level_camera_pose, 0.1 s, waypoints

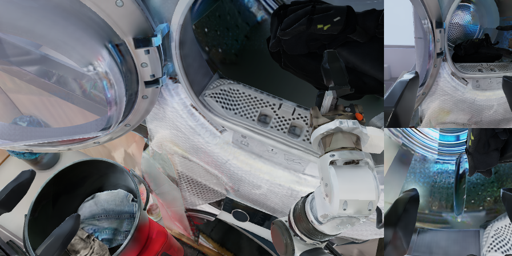R 196 323 292, 8 -2 100, 20 98 0, 73. L -167 330 113, 58 -15 80, 81 -1 -58, 77. Camera 404, 0 84 54, 100 0 0
R549581323508498600520598500073 L458583278558485580581499442077

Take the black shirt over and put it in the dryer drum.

R543578317498491600529595509074 L458583278558485580581499442078
